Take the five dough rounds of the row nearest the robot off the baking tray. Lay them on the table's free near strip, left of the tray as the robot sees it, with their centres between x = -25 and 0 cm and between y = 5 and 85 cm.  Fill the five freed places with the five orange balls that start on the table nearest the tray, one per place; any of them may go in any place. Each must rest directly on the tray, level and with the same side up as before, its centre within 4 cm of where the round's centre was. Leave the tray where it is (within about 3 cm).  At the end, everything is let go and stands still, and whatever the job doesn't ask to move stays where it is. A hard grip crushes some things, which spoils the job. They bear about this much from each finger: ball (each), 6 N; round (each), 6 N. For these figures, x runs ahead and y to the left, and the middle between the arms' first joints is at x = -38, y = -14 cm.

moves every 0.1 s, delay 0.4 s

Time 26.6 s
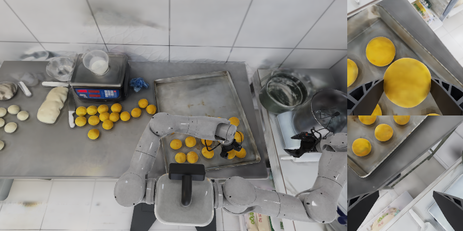C565 R665746317467590528565500576089e633688241 L585766310533592478447499415071e485687324

hold
L495498501
L488498502
L473497506
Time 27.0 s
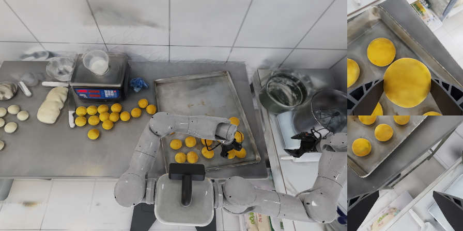C565 R665746317467590528565500576089e633688241 L585765310533592478447499416071e484686324

L461496507
L446494511501498500500
L437494512501497500500
L432494513500496500500
L431494513500496500500
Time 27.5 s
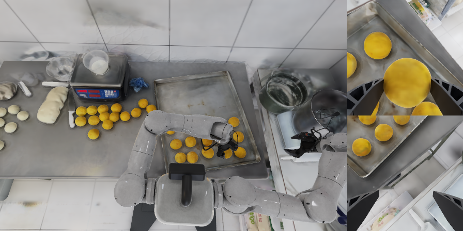C565 R665746317467590528565500576089e633688241 L575764311533592477446499416071e474685326

L431494514500496500500
L431495513500496500500
L430496513501495500500
L430495513501495500500e432502466
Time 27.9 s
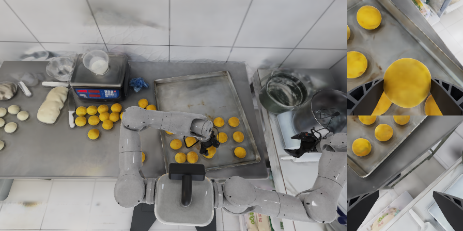C565 R665746317467590528565500576089e633688241 L549762315534592479450499414071e449681326

L431495513500495500500e436507460
L433496511499495499500
L431498511500495500500
L431497513501494500500
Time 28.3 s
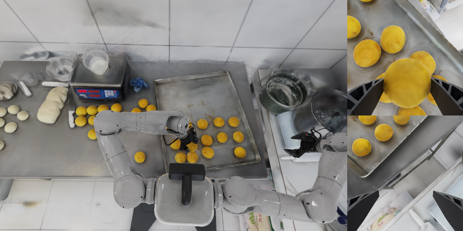C565 R665746317467590528565500576089e633688241 L520760320535592481454499411071e423679317

L431497512500494500500e460516445
L431498512500495500500e467520446
L432501512500495499500
L432502512500495499500
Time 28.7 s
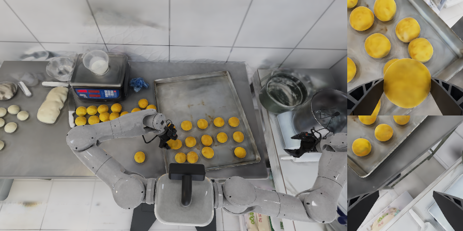C565 R665746317467590528565500576089e633688241 L493759324536592483458499409071e402682299

L440510510500496500500
L449518509500496500500
L467530503
L481538501
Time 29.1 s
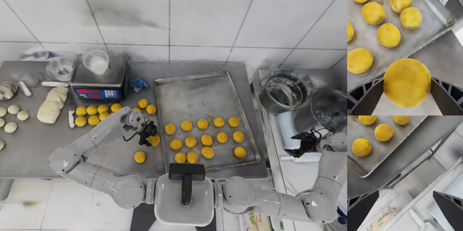C565 R665746317467590528565500576089e633688241 L465759328537591484462500408071e391687281

L493536498
L498530498
L500522498
L500517498
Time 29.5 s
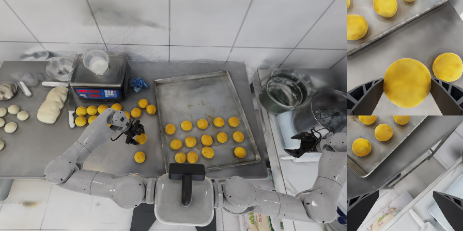C565 R665746317467590528565500576089e633688241 L451769331538591486465501406071e389690273

L500512499
L500508498
L499504499500500500514
L500501500500500500514
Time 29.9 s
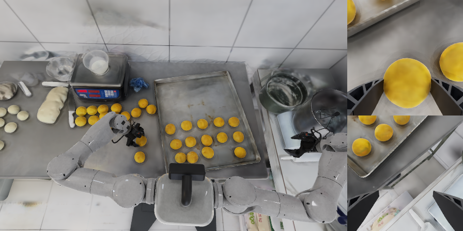C565 R665746317467590528565500576089e633688241 L450778331538591486465500406071e389690275

L500501500500500501509
hold
hold
hold
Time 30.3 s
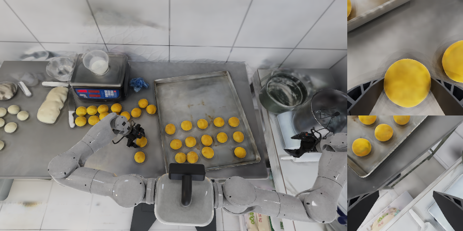C565 R665746317467590528565500576089e633688241 L450780331538591486465500406083e390691276

hold
L500494500
L500488499
L500474502
L500464503
L503465517
